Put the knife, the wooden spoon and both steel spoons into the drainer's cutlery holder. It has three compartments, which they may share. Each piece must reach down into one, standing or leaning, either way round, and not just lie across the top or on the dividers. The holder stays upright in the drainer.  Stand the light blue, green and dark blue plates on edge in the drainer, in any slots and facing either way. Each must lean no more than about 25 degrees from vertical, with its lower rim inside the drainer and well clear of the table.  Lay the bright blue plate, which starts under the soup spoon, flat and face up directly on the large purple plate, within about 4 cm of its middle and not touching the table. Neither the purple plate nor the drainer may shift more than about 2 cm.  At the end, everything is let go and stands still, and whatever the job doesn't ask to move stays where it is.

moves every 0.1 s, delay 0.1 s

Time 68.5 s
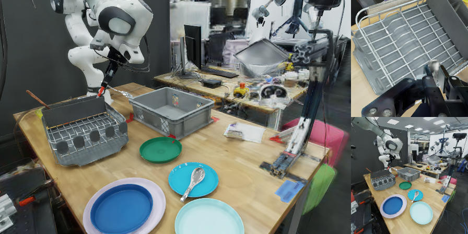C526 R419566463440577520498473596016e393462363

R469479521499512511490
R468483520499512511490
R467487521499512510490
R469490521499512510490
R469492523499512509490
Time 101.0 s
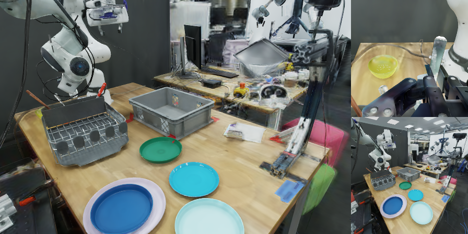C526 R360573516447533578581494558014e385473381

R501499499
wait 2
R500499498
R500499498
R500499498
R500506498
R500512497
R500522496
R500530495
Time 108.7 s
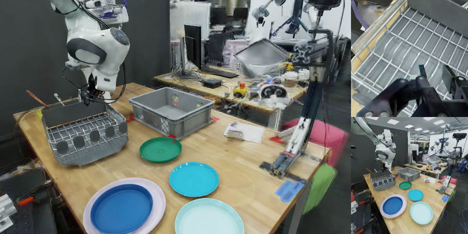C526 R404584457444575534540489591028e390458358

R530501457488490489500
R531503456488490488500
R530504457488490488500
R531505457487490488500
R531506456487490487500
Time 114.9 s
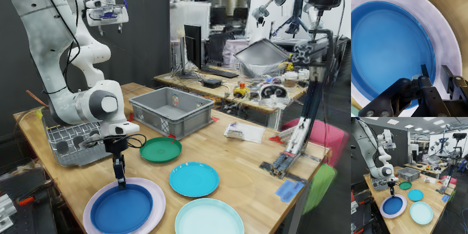C526 R445635388508592463479538590025e400472374

R499505498
R500504498
R500503498
R500502499
hold
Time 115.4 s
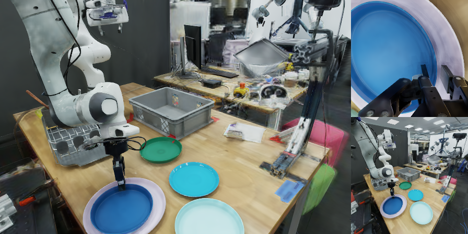C526 R445636387507592463479538590025e401473375

hold
hold
hold
R499500498
R498500498501500500475
R498500498500500500475
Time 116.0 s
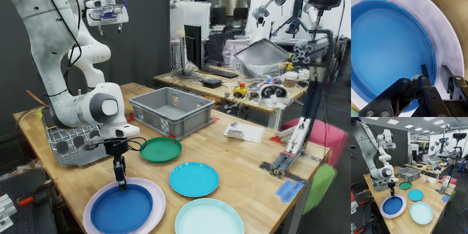C526 R446637388508593464479537590025e401473375

R497500498500500500476
R498499499500500500491
R498499500
R498499500
R498499500
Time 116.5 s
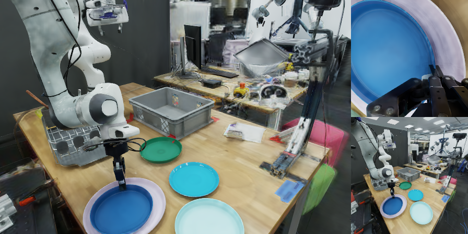C526 R445637387508593464479537591003e401473375

R498499500
R498499500
R498499500
R498499500
R498499500
R498499500
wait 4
R501483500
R500468500
R494453504502496504497
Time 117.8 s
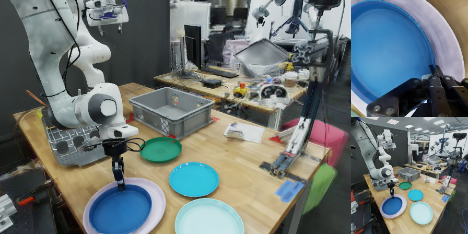C526 R444636387508593464479537591003e400472374

R489443507503491507497
R480441511505485512497
R473445514507482516497
R469450515508481519497
R469454515508480519497
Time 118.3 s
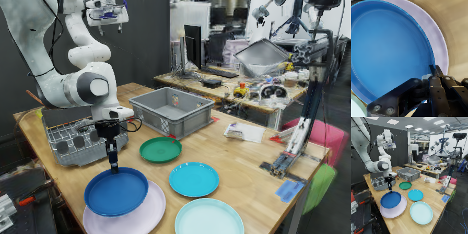C526 R439620392504595469464530588003e394461361

R470456515508480519497
R470456517508479519497
R470456518509479519497
R470456519509479519497
R470456519509479519497
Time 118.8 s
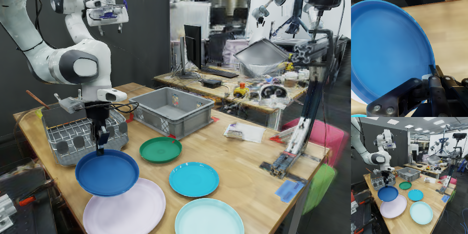C526 R427605397490597477438512577003e387453348

R470456520510479519497
R471455522510479519497
R472454525510479519497
R472454527510479519497
R471454529511479520497
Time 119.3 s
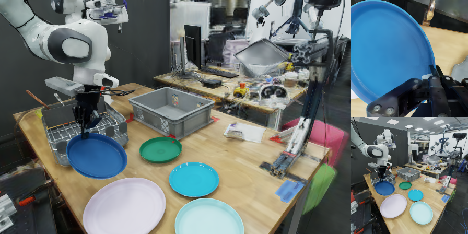C526 R416591402475595481420491559003e381450340

R470455530511478520497
R469455531511478520497
R467457532511478520497
R466458533511478520497
R465460534512478520497
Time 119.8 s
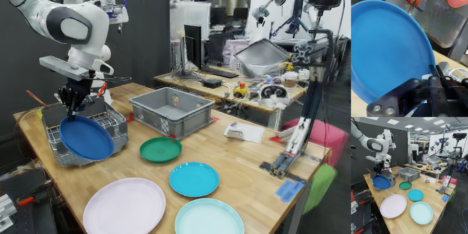C526 R405578408460590481412468535003e378449337

R465461534512478521497
R464464535512478521497
R464466536511478521497
R463472538511478521497
R462476540511478522497
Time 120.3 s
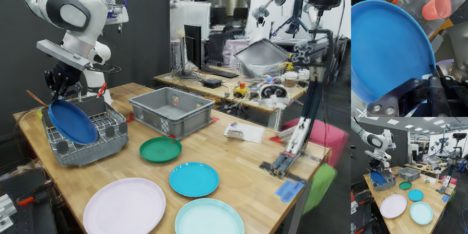C526 R392566414448582478415448507003e377449338

R460483542510478522497
R458487543510478523497
R457496544510479522497
R457502544510480521497
R464505540508484518497
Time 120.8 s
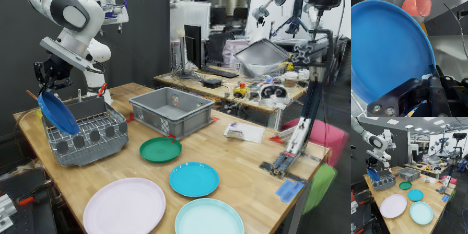C526 R377562422439573470428433482003e380452347

R464508539508485518497
R465510539508486517497
R465510538508487517497
R473506533506491515497
R476505531506492514497
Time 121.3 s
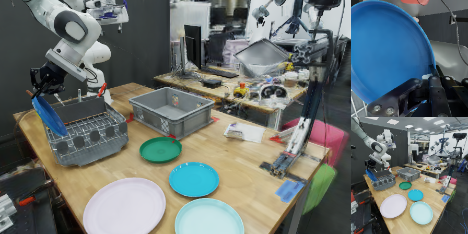C526 R364568431435566462444425465003e383457359

R479503529506493513497
R480501528506493513497
R481499527505494512497
R482498526505495511497
R484498525505496511497
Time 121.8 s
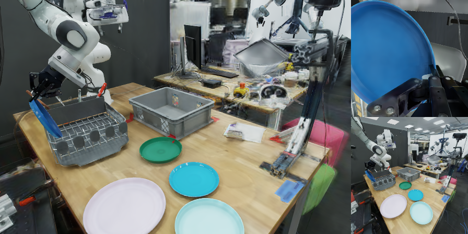C526 R359571434434563459451423460003e384460365

R485497523505497511497
R486497522505497511497
R487497522504497510497
R487496522504497510497
R489495520504498509497
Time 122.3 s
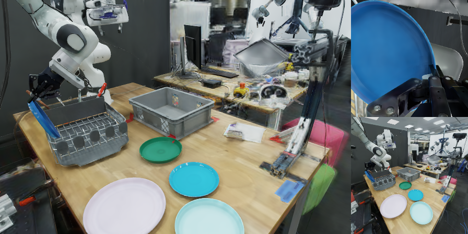C526 R356573436434562458455422457003e384462368

R491494519504498509497
R493493518504499508497
R493493517504499508497
R493493517503500508497
R493493516503500508497
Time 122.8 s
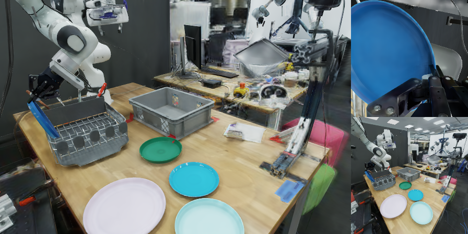C526 R355574437434561457456422456003e385463370

R495494514503500507497
R498497511502500505497
R500498506501500503497
R501499502
hold
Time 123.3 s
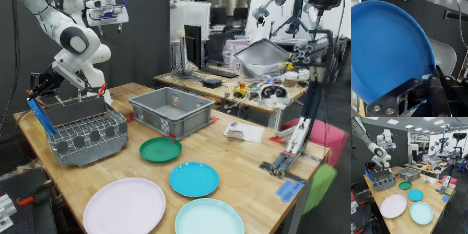C526 R354572441430558458462420453003e386465372

R500498498
R500498498
R500499498
R500499498
R500499498
R500499498
R500499498
R500499498
R501503498
R502507498
R503511499
R503515499
R504518500
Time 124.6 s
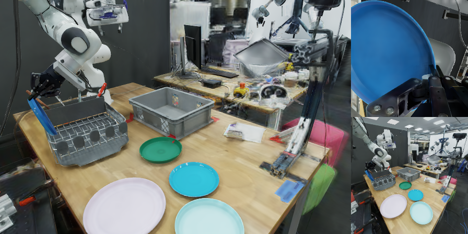C526 R354572441429557458462420454003e386466372

R505520502
R506519504
R507517505
R509516506500499500497
R511516508500499501497
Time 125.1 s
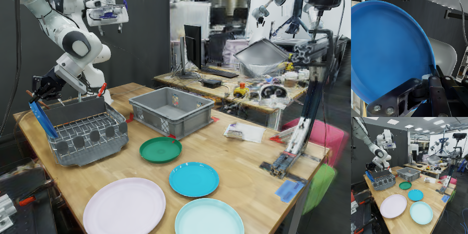C526 R355575441429557459462419455003e387467374

R513517511499498503497
R515518512497498505497
R515519512496498506497
R515520511495498506497
R514520510495498506497
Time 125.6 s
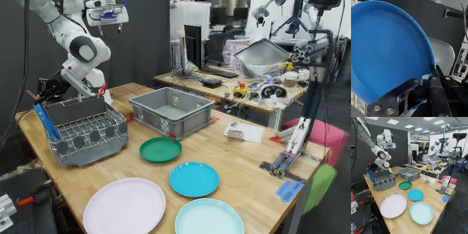C526 R357578443426553458465417456003e390471377

R510517508497498504497
R509515507497498504497
R508513507497498503497
R509512507497497503497
R509513507497498504497
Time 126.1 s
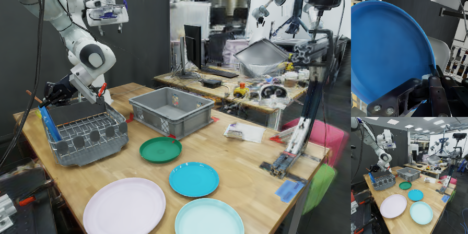C526 R360581445423547456470413460003e394477382

R509514506497498503497
R508513504498498502497
R506511503
R505509502
R504507502
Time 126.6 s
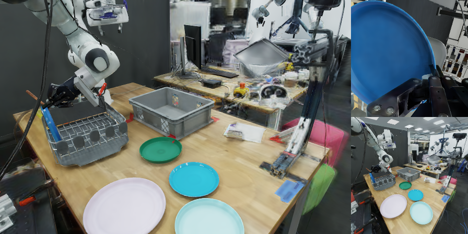C526 R361583446422543455473412462003e396481384

R504507502
R504507501
R503507500
R503506499
R502504499
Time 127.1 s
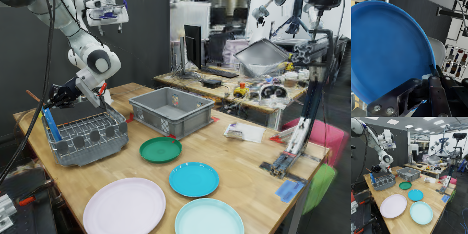C526 R362584447422542454474411462003e397482385

R501502499
hold
hold
hold
hold
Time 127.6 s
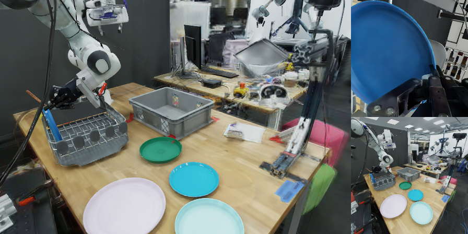C526 R362585447423543453474411461003e396483386

hold
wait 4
R501498499500500500523
R500498499500500500523
R500499499500500500523
R499499499500500500511
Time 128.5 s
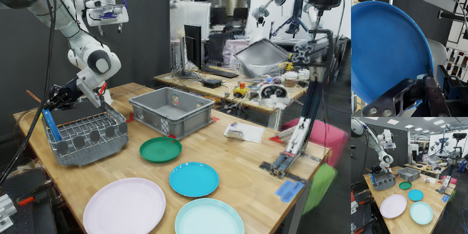C526 R363585447423543453474412461020e396483386

R498500499
R498501498
R498501498
R498501498
R498501498
R498501499
hold
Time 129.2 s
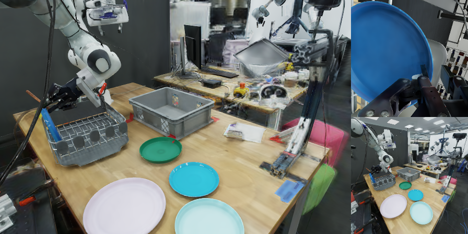C526 R363585446423543453474412461026e396483386

hold
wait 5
R509497505504502494500
R517494509509504487500
R529491500508507483500
R537487487506509482500
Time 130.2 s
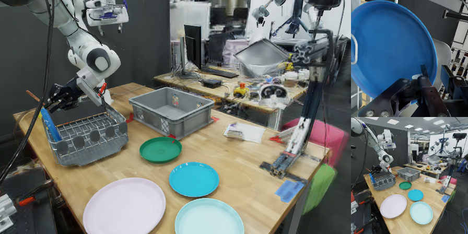C526 R364586449425549456469415458026e396481384

R536487479502509485500
R538489474500510486500
R538493472499511486500
R537495473498512487500
R538496471498512486500
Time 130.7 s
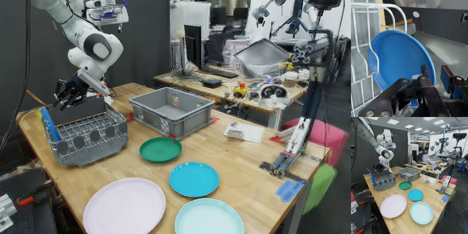C526 R378582443431564465450424459026e393469374

R539495471498512486500
R538495472499512486500
R538496472499512486500
R539497472499513486500
R538499473499512486500
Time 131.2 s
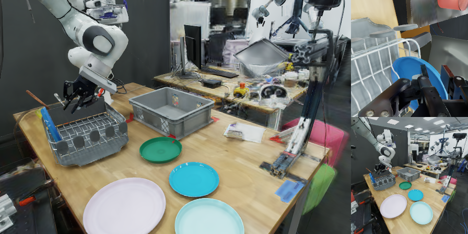C526 R394582432439575473433433467026e391462364

R538501472499513486500
R539502472498513486500
R537503473498512486500
R538504473499513486500
R539505474499513486500
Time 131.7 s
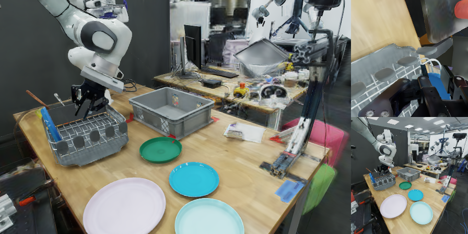C526 R408584424448583478420444477026e390457357

R537505474499513487500
R538505473499513487500
R539506473499513486500
R537506474499512487500
R537507474499512487500
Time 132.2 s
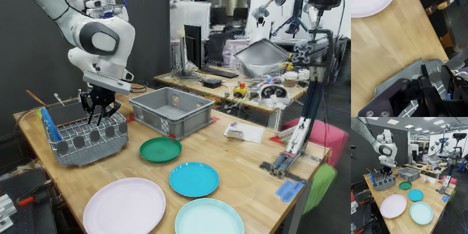C526 R424589414462591483409460489026e389455351

R538508474499513487500
R537508475499513487500
R537508474500513487500
R538508473500513486500
R536508474500512487500
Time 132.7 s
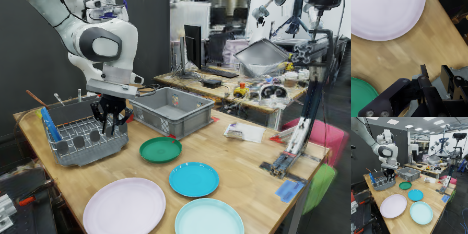C526 R436593406473595486404473499026e390454349

R537508473499513487500
R538509473499513487500
R537508475499513487500
R538510474500513487500
R539511474500513487500
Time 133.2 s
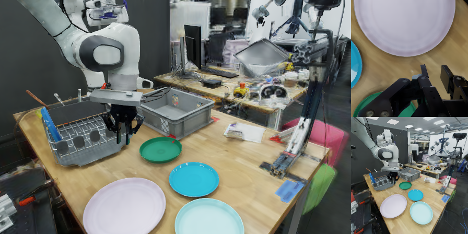C526 R450598396488598487401489511026e392454347

R538512474499513488500
R540514474499513487500
R542516474499513487500
R541517475499513487500
R541518474499513488500
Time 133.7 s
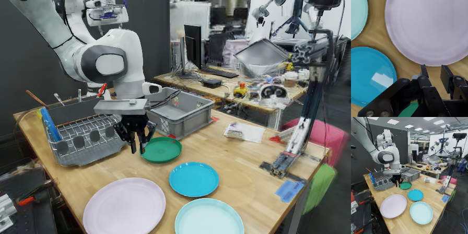C526 R464601387502599487403505524026e394455347

R542518473499513487500
R542517474499513488500
R543517474499513487500
R543516474499513487500
R542515477499512487500
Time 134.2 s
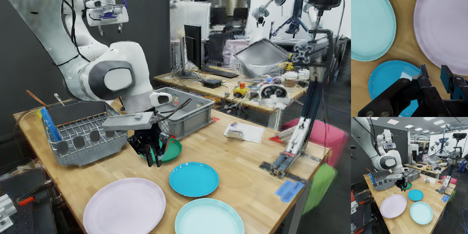C526 R479608377517598486409521537026e400458351

R533511484499510490500
R531510488498508491500
R529508490498508492500
R528506490498507492500
R527505490499507493500
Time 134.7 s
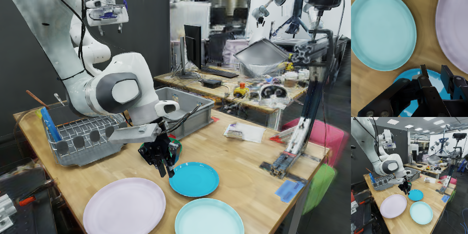C526 R486611372524596483414529543026e404462355

R524504491499506493500
R522503492499506494500
R521503493499505494500
R520502493499505495500
R520502493499505495500
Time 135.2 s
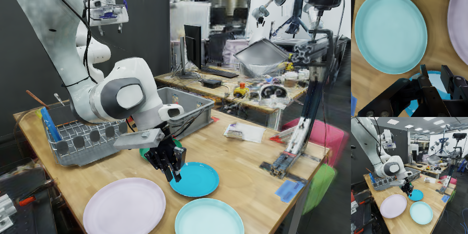C526 R490613369527595482418533547026e406465359

R519502493499505495500
R516501495499504495500
R514500496499503496500
R512499497499503496500
R512498498499503497500
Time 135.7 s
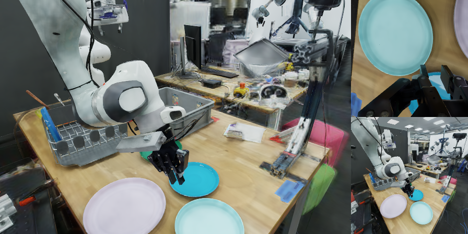C526 R493614368529594482419534548026e407466361

R512497497499503497500
R511498497499503497500
R510499497499502498500
R506500498
R503501499
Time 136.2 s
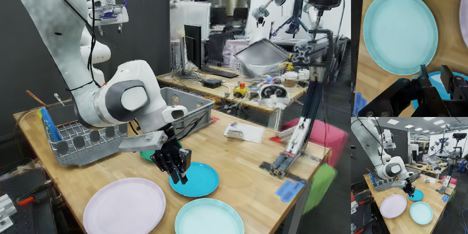C526 R495614367531593480421536549026e407467362

hold
hold
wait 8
R495512494
R491525489
R490528488
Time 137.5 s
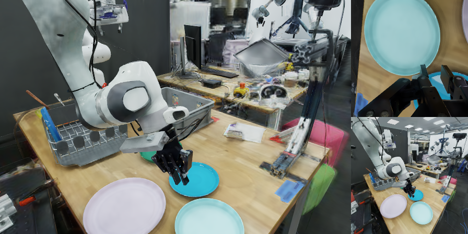C526 R495615367531593480421537549026e407468363

R490536484
R492538484
R495531486
R499529488
R502525490
